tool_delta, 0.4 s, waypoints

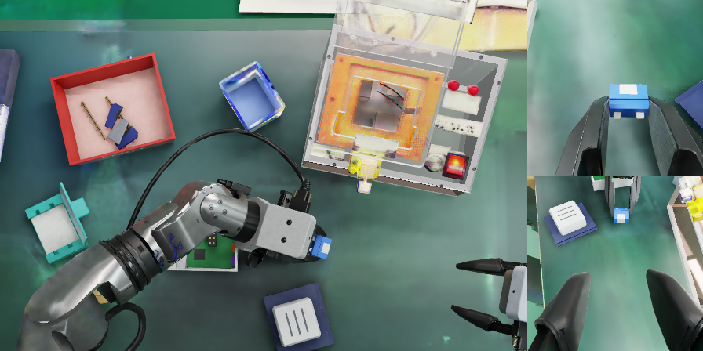R 225 724 -13, -80 57 19, 23 0 97, 40. L 75 826 38, 80 56 -23, -30 4 -95, 26. Camera 859, 1 99 15, 100 -1 0

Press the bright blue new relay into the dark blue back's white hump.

R500500500500500500499 L481494511503503492474
